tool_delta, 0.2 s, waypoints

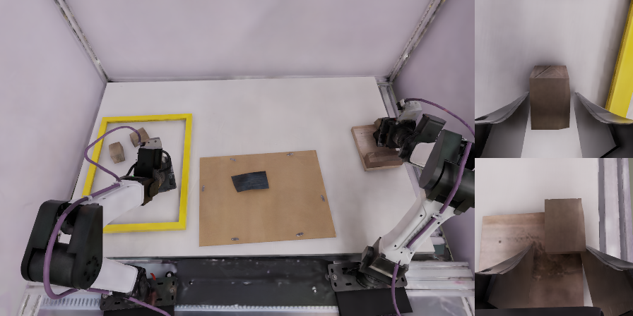R 486 817 577, -7 48 87, 100 0 8, 55. L -265 832 406, -12 78 61, 98 1 19, 51. Camera 856, -2 86 51, 100 3 0

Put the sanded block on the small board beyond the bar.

R521496468503496502501 L500500500500500500458
